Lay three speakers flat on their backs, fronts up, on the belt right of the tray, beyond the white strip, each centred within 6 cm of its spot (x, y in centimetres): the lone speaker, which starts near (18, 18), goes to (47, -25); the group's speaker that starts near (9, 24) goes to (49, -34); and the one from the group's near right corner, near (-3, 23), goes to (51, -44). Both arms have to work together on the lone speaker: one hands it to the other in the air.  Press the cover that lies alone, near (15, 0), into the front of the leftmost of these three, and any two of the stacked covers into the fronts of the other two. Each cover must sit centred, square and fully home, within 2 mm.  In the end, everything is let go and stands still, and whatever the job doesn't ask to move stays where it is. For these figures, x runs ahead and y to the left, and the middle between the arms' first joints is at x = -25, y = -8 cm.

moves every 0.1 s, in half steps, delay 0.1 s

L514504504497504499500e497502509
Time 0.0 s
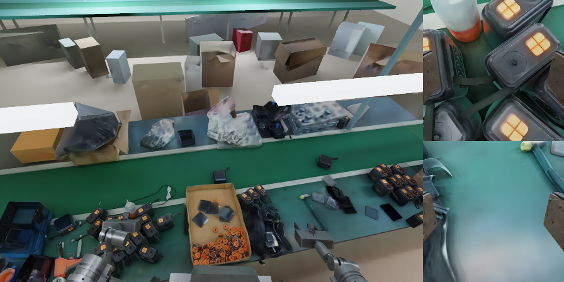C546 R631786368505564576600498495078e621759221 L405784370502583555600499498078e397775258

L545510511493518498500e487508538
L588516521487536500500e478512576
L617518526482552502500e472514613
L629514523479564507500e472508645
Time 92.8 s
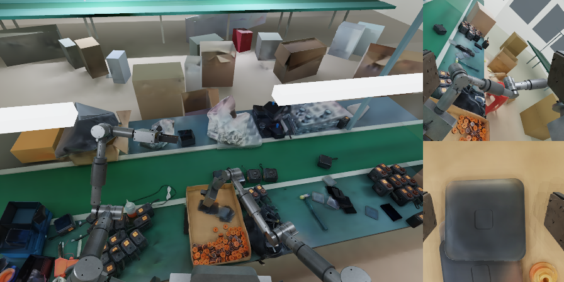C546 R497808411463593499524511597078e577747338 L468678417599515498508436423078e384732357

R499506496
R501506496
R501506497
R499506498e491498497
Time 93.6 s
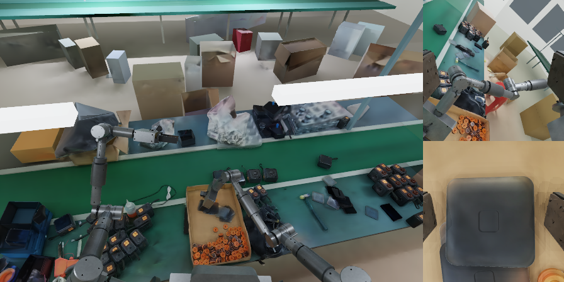C546 R496811410463593498522511597078e576748336 L468678417599515498508436423078e384732357

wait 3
R500504500
R502506499
R501506496
R500508494
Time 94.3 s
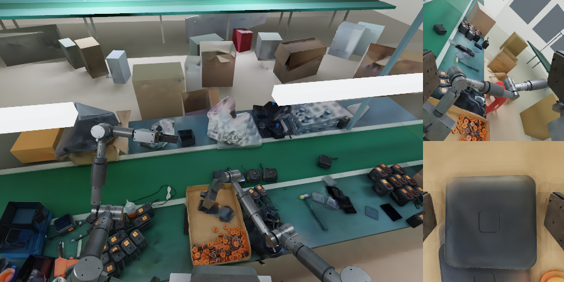C546 R496812409463593497522512597078e576748336 L468678417599515498508436423078e384732357

R500506492
R500502494
R499504496508500498500
R499506496516498497500
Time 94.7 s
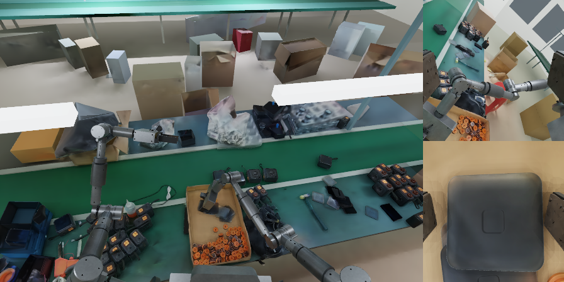C546 R496812409464593500522509597078e576750334 L468678417599515498508436423078e384732357

R500508494514498498500
R501508496511498496500
R501506497506498498491
R499502498502500499491
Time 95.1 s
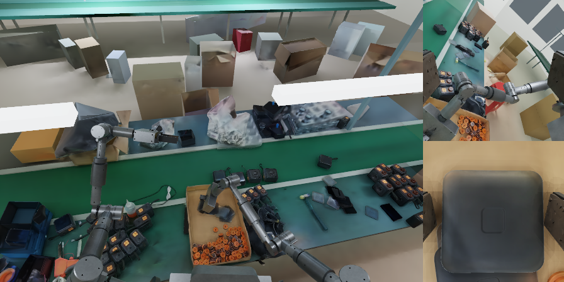C546 R496814408465594507521501598074e577754330 L468678417599515498508436423078e384732357

hold
hold
hold
R500494500500500500506
R500486500
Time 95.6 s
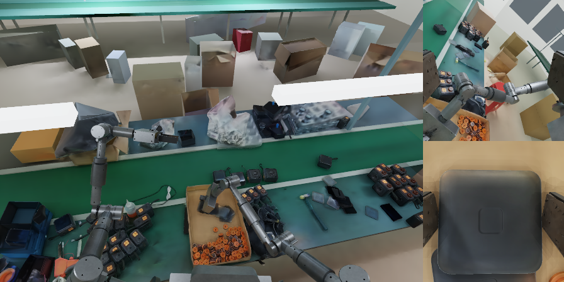C546 R496813408465593508521500598073e577754330 L468678417599515498508436423078e384732357

R508472506501504502500
R518460511501506502500
R534448523501512502500
R547438531503518501500
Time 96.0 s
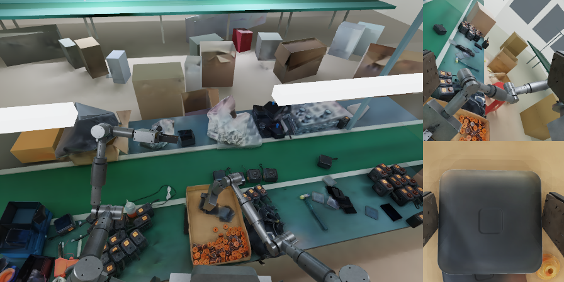C546 R500805410465593510526500597073e579755330 L468678417599515498508436423078e384732357

R552444534503520501500
R552452534503520503500
R537468524503514501500
R526480515502510499500
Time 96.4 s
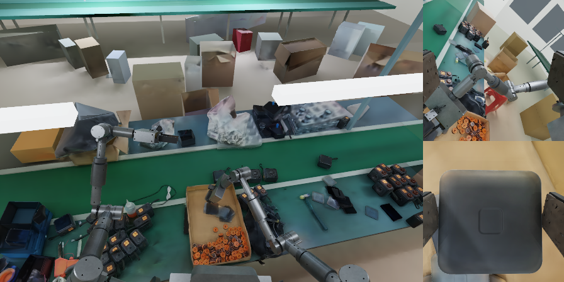C546 R510795417465592517539498592073e582755332 L468678417599515498508436423078e384732357

R513490507
R503496501
hold
hold
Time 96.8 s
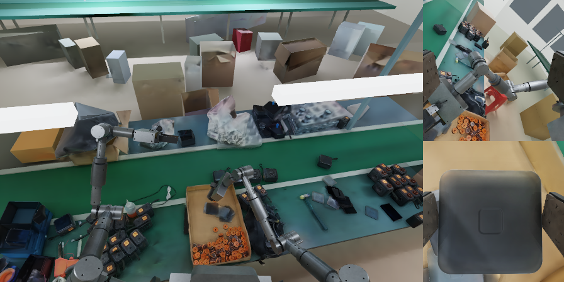C546 R511794418466592517540498592073e583755332 L468678417599515498508436423078e384732357

R510500512501506502500e502502499
R535500544503526503500e503504497
R574498584506552506500e506506494
R614500609509570508500e508508493
R649504617509580510500e510508493
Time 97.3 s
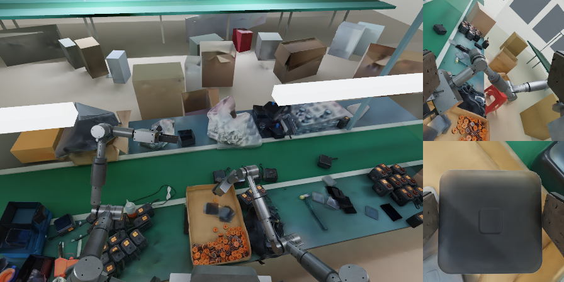C546 R526794433471590532569497572073e584757331 L468678417599515498508436423078e384732357

R675506611511584509500e512510492
R687510597511582509500e512508492
R678512573511570507500e510508493
R646512547508554504500e509506495
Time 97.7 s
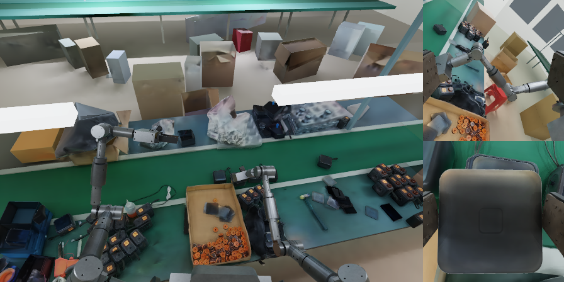C546 R567795455493585552599499516073e586758329 L468678417599515498508436423078e384732357

R589508523504532501500e505504496
R533502506503512501500e501502497
R505500503
hold
